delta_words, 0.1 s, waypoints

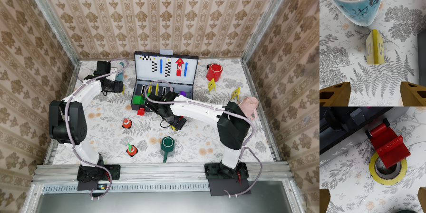R 54 800 403, 17 94 30, 79 6 -61, 92. L -255 787 587, 6 85 52, 100 -1 -10, 50. Camera 901, -1 86 51, 100 1 0

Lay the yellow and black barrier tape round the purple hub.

R right 14 up 1 near 20 tipnear 2 cw 1 tipright 2 open 1 L tipaway 0 close 1
